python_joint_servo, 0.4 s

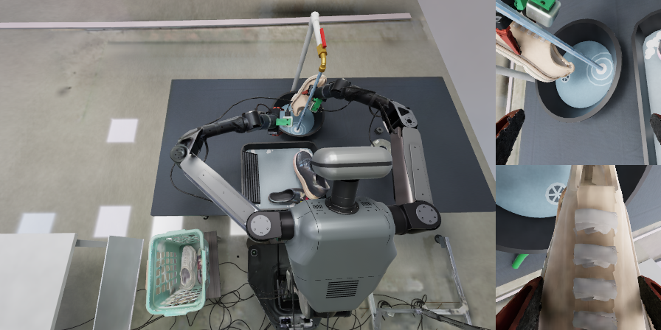R joints 39 161 -104 -24 -58 -102, 664 -75 231, 52 28 -81, 12 91 39, 63. L joints -44 132 -56 20 46 20, 472 104 297, 41 -61 -68, -83 5 -55, 91. Camera -67 288 1166, 36 -2 -93, -6 -100 0
right.servo_j([0.679, 2.816, -1.813, -0.413, -1.019, -1.778])
right.gripper.move(0.063)
left.servo_j([-0.762, 2.300, -0.973, 0.342, 0.798, 0.355])
left.gripper.move(0.091)

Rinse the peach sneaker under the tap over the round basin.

right.servo_j([0.693, 2.859, -1.814, -0.552, -1.044, -1.842])
right.gripper.move(0.022)
